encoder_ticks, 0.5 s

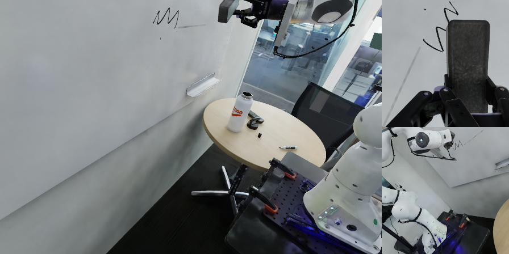R joints -31 -28 9 -144 101 126 -49, 550 -49 636, 86 49 -17, -5 40 92, 42. Camera 165 678 685, 42 -71 -56, -77 -61 19
1695,1725,2150,406,3198,3480,1495,42

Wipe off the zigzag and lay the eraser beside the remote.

1724,1853,2240,471,3404,3598,1335,3
